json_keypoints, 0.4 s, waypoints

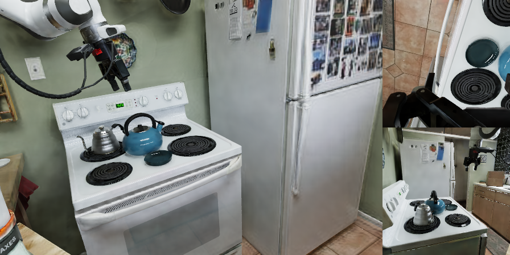R 482 43 363, 19 -15 -97, 30 95 -9, 88. Camera -103 -606 516, 79 51 -35, 52 -85 -8
{"arm": {"points": [459.0, 61.2, 479.1, 465.4, -8.4, 367.7, 497.8, 93.7, 357.7]}}

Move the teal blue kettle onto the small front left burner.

{"arm": {"points": [618.8, 162.8, 443.4, 607.1, 104.3, 326.2, 649.4, 203.1, 322.0]}}
